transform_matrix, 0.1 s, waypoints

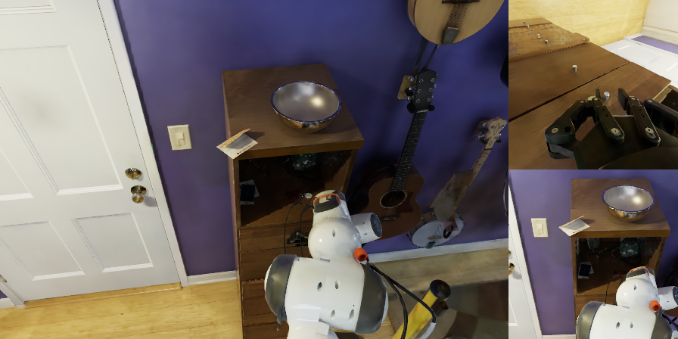R 546 -77 168, 36 58 -73, -5 80 60, 36. Camera -172 119 1278, 70 -5 -71, -7 -100 0
matrix: -0.932 -0.054 0.359 0.546 0.177 0.797 0.578 -0.077 -0.317 0.602 -0.733 0.168; gripper: 0.036

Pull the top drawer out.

matrix: -0.932 -0.042 0.359 0.555 0.176 0.814 0.554 -0.069 -0.316 0.579 -0.752 0.155
